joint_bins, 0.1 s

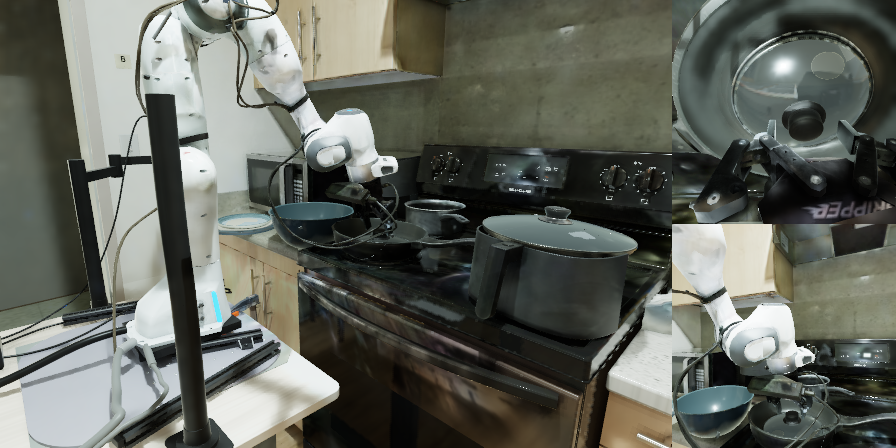R joints -20 -4 9 -152 25 168 -34, 486 -114 69, 34 0 -94, 0 100 0, 75. Camera -333 -839 355, 65 72 -24, 74 -67 0

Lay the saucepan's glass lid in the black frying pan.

127 118 127 127 124 119 131 219
